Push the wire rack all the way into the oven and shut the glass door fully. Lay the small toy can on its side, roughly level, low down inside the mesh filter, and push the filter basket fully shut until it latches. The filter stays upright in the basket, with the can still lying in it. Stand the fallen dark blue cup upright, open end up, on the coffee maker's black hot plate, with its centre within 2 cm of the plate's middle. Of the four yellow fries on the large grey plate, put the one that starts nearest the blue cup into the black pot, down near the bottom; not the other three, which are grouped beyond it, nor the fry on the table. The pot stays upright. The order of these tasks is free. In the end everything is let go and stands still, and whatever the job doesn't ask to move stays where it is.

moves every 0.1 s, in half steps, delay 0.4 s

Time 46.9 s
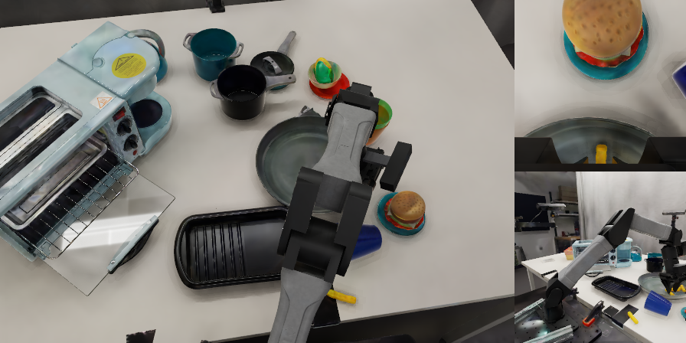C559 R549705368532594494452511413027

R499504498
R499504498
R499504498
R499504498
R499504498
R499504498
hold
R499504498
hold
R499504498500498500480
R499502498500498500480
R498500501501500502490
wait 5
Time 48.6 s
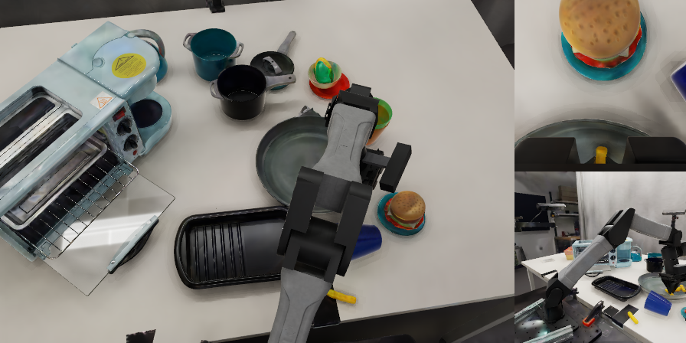C559 R549705368532594494452510413009

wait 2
R497490502
R494484502
R482456509
R469430516
R449402522502498499500
R426396522
R407420513498482501500
R404444506497470502500
R418466518500446500500
R431456545510426497500
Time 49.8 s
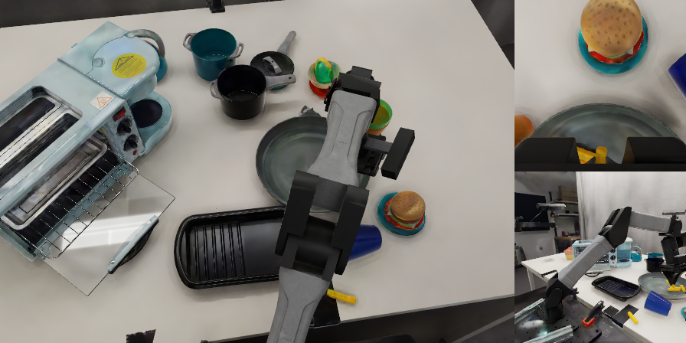C559 R546693372533594498453515413009

R438446573523408490500
R439434595535396486500
R433432599541388478500
R427430596545386470500
R426430587548386461500
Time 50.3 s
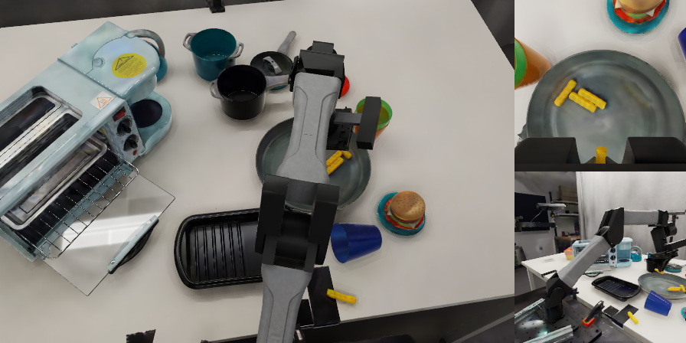C559 R530686377531595508478515404009

R427428589554388456500
R428426590558390448500
R429424592562394443500
R431422594566398435500
R429418592571402431500
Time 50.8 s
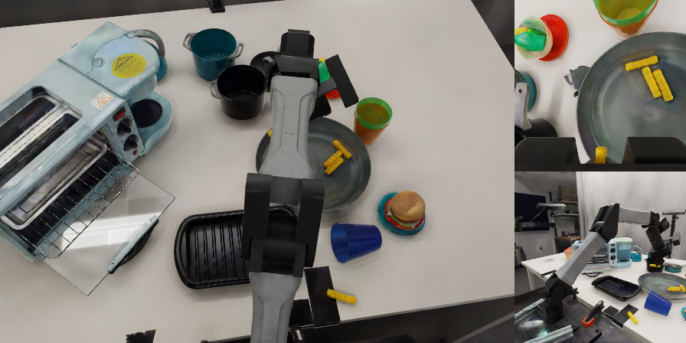C559 R518684390524588542543529415009

R434414585571414431500
R440412579570424434500
R454410565560444447500
R468412550550460460500
R482414536536476475500
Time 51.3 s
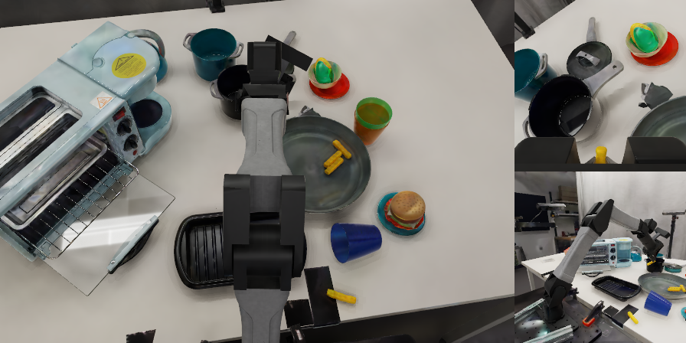C559 R504684401509567574592523468009

R490428523526486485500
R493440513518492491500
R493446508515496496500
R491452504512498499500
R492454503510498500500
